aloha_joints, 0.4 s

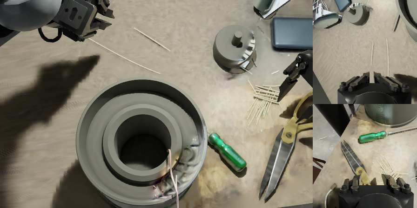R joints 94 35 -152 105 49 11 -67, 314 -306 56, -23 35 -91, 94 31 -12, 52. L joints -41 -60 69 -94 -13 14 60, 534 -30 137, 24 -38 -89, -63 64 -44, 12. Camera 132 -2 871, 30 -8 -95, -27 -96 0
[-0.721, -1.040, 1.201, -1.641, -0.222, 0.247, 1.042, 0.13, 1.647, 0.613, -2.645, 1.841, 0.847, 0.198, -1.167, 0.58]

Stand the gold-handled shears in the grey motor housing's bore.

[-0.724, -0.850, 1.136, -1.716, -0.247, 0.196, 1.016, 0.14, 1.446, 0.574, -2.469, 1.728, 0.760, 0.623, -1.331, 0.59]
